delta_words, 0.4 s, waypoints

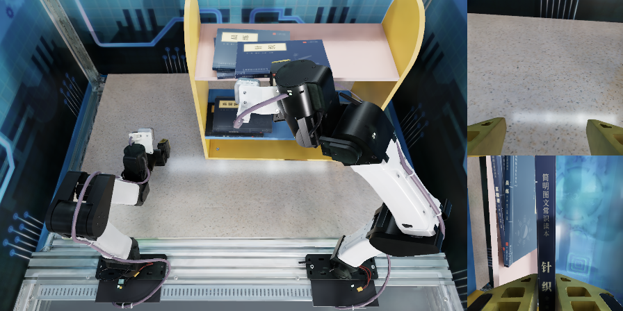R 83 435 439, -18 28 94, -5 -96 28, 9. L -276 863 553, 4 36 93, 100 -6 -1, 59. Camera 945, -1 86 50, 100 1 0

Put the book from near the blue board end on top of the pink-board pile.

R left 27 down 4 away 54 tipaway 2 ccw 2 tipleft 2 close 9 L right 1 tipaway 0 open 1
